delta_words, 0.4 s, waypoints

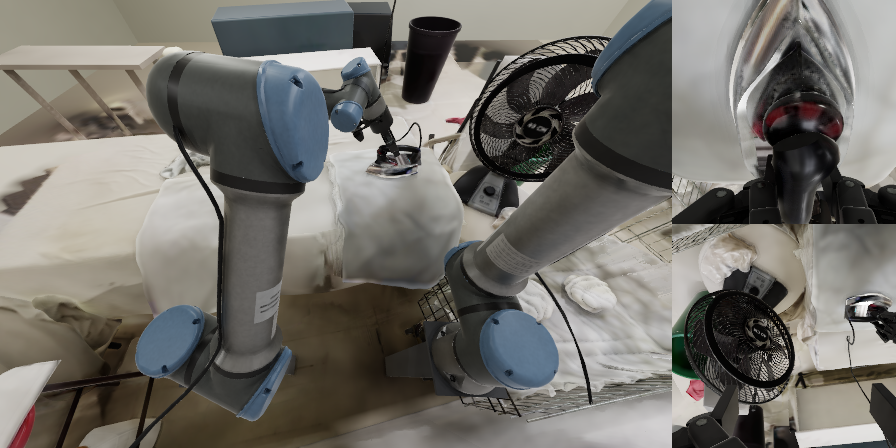R 549 -62 296, -2 88 48, -100 -2 0, 87. L 209 514 678, 53 85 0, -9 6 99, 31. Camera 660, -1 82 57, 100 1 0

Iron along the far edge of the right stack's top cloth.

R open 1 L left 25 down 4 near 2 tipnear 1 close 30
